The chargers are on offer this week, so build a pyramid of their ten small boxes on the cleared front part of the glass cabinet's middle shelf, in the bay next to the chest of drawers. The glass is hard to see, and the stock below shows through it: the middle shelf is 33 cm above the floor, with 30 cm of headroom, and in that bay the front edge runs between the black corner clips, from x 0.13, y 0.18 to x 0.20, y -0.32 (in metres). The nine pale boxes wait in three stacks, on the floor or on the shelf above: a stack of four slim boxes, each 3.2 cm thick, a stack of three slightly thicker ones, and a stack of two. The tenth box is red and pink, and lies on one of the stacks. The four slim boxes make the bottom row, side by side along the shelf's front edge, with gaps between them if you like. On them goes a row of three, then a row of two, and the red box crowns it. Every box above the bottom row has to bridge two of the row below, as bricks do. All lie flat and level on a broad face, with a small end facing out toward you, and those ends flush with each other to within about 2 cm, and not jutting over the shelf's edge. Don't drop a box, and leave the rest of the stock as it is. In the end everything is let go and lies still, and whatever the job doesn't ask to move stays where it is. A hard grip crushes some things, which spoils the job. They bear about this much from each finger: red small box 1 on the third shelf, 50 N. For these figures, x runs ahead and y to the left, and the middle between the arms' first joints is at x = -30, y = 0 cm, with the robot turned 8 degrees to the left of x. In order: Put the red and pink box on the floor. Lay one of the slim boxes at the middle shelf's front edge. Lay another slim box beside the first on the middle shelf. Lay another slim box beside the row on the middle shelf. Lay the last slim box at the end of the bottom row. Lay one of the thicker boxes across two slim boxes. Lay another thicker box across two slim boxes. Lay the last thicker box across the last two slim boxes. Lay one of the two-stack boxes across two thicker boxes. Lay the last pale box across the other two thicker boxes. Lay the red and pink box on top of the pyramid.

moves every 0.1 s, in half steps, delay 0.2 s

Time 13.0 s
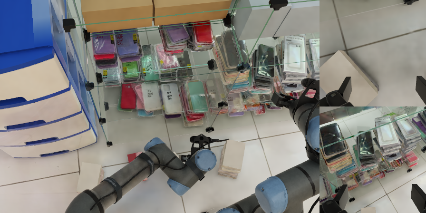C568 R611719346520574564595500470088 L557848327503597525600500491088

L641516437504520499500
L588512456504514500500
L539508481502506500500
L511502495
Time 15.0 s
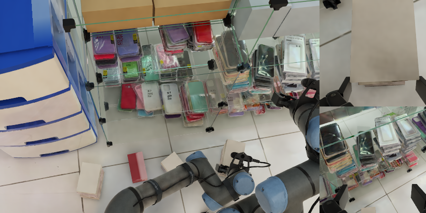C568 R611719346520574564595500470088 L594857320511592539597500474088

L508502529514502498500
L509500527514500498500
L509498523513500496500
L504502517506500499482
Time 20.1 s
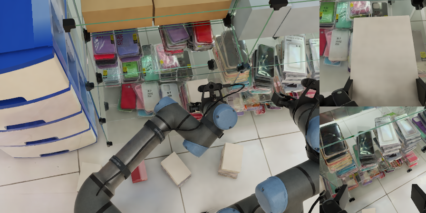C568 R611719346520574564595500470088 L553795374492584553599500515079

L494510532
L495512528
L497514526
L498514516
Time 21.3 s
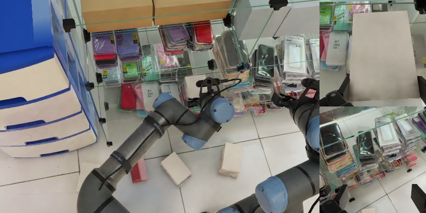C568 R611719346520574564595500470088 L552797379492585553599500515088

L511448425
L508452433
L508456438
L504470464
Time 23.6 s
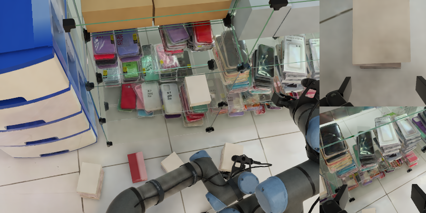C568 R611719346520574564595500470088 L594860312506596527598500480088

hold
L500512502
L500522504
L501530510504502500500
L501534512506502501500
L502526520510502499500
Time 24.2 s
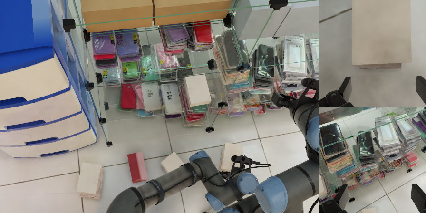C568 R611719346520574564595500470088 L594861312506596528598499479088

L503520523510500497500
L505512527512500497500
L506510529512500497500
L506508531514500500500
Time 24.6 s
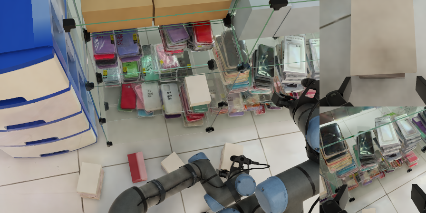C568 R611719346520574564595500470088 L595864316508594534598499479088

L505508529514500498500
L505506529514500498500
L506504529512500497500
L505506527512500499500
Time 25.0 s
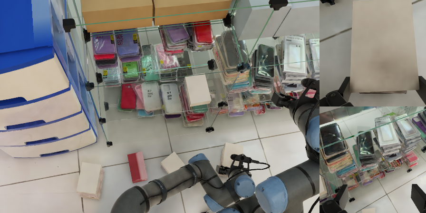C568 R611719346520574564595500470088 L596865322509590542598500479088

L505506523510500499500
L504504515506500499482
L503508506502500500482
L501502504500500500483
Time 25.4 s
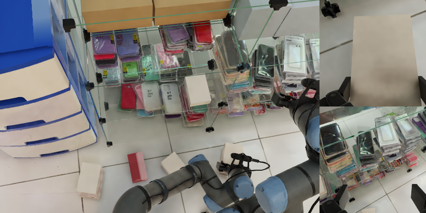C568 R611719346520574564595500470088 L597865326511587549598500479087

L500502502500500500491
L496488501500500500491
L492474499500500500491
L478448499
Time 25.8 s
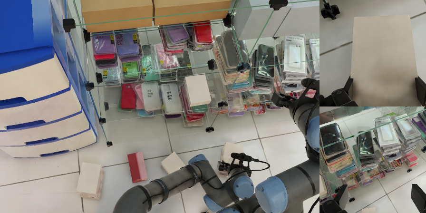C568 R611719346520574564595500470088 L597864327511586549598500479079

L468432498
L444414499500494500490
L428406497500488500490
L409402499500484500490
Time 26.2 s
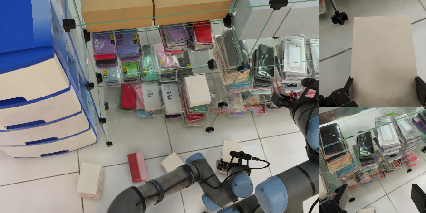C568 R611719346520574564595500470088 L593855327511586549598500479079

L405406500500484500490
L401412502500484500490
L399416504500484500490
L399416506500484500490
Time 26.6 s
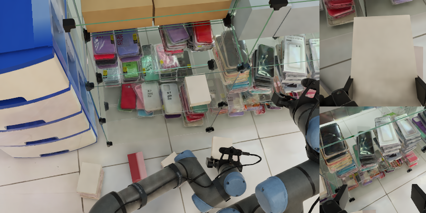C568 R611719346520574564595500470088 L577838326506586550599500488079

L398416508500486500490
L400414512500486500490
L401414516502486500490
L406412525502484500490
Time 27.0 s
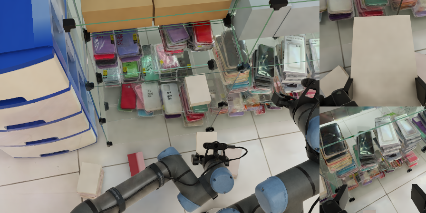C568 R611719346520574564595500470088 L559822328501586550600500498079

L410410529500484500490
L420406543500484500490
L429402552500484500490
L445406572502488500490
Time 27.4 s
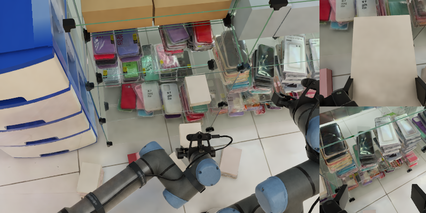C568 R611719346520574564595500470088 L542806332496586551600500507079

L453410583500490500490
L472428579
L482450566
L494480535
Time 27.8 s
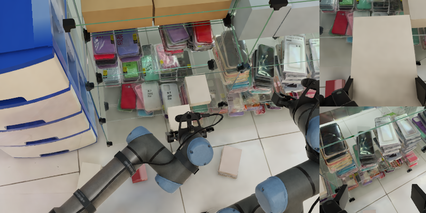C568 R611719346520574564595500470088 L531789345493586551599500515079

L498494516
L502504500
L502504502
L502504502
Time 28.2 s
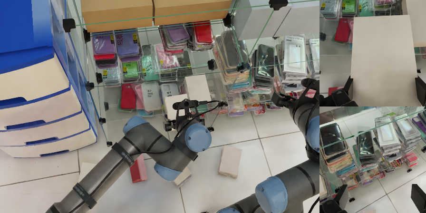C568 R611719346520574564595500470088 L530784351492586551599500515079

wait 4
L499504510
L498510520
L497514528
L495514528
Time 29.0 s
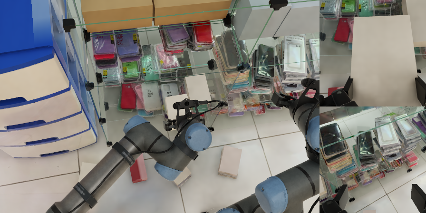C568 R611719346520574564595500470088 L530785352492586550599500515079

L495514528
L495514528
L497516528
L497514528
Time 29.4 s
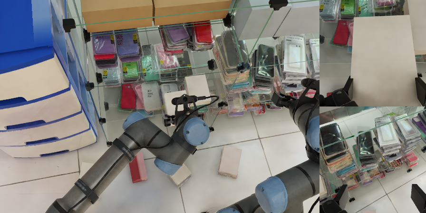C568 R611719346520574564595500470088 L529787357492586550599500515079

L496514530
L494512530
L494512530
L495512528
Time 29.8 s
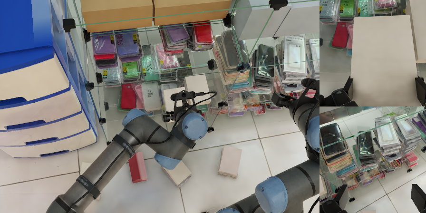C568 R611719346520574564595500470088 L528790362492586550599500515079

L497512528
L497512528
L496512530
L494512530
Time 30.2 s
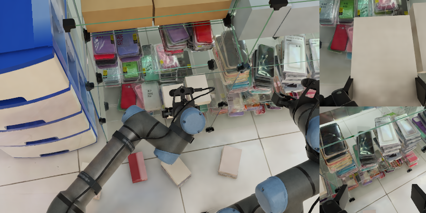C568 R611719346520574564595500470088 L528792367492586550599500515079

L494512530
L495512528
L497514528
L497514528
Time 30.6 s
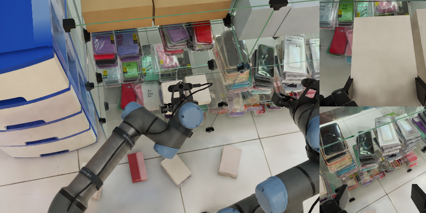C568 R611719346520574564595500470088 L527794372492586550599500515079

L497518526
L495520524
L498518514
L499516506
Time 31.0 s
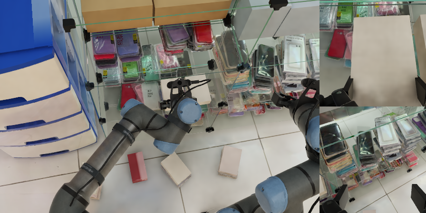C568 R611719346520574564595500470088 L526797377492586550599500515079

L500510498500500500514
L499510494500500500508
L501500478498500502508
L504484466
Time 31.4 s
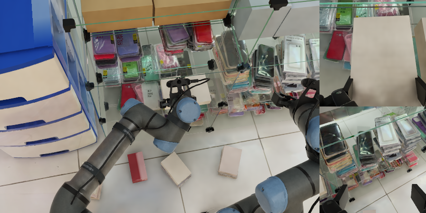C568 R611719346520574564595500470088 L526798379493586551599499515082

L509462445
L510452433
L512448423
L509452425
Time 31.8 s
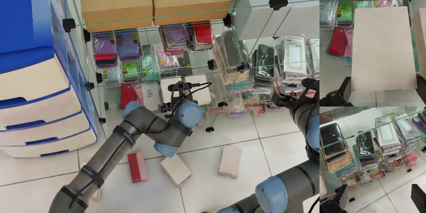C568 R611719346520574564595500470088 L527795372492586550599500515087

L509456431
L508458436
L505474462
L502486484
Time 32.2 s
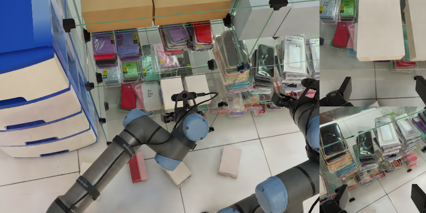C568 R611719346520574564595500470088 L529787359492586550599501515087

hold
hold
L533532492496506498500
L623622465486520498500
L728744413470538500500
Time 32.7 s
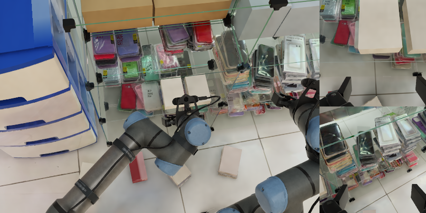C568 R611719346520574564595500470088 L530785355492586550599500515087

L678700425476530501500
L690738382471536503500
L692776334469540502500
L666746347471536505500
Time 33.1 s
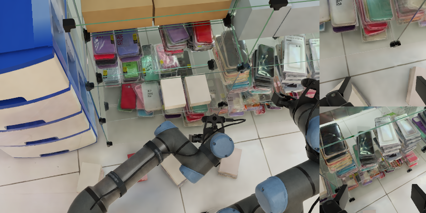C568 R611719346520574564595500470088 L561818343501592539600500497087

L610700358477528503500
L565640395483520504500
L553616412488516503500
L511532477
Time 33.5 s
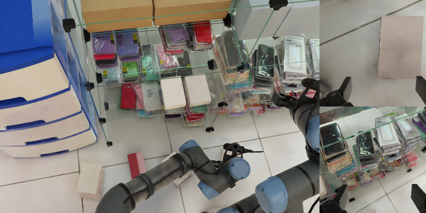C568 R611719346520574564595500470088 L587858317505597523597500476087

L500504500
hold
hold
hold
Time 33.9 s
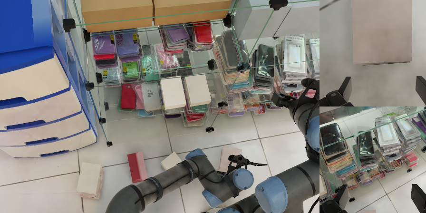C568 R611719346520574564595500470088 L592867311506598519596500472087

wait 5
L500512502
L500522504502500500500
L501530508504500499500
L503530510506502499500
L504524517508502497500
L505516523510502497500
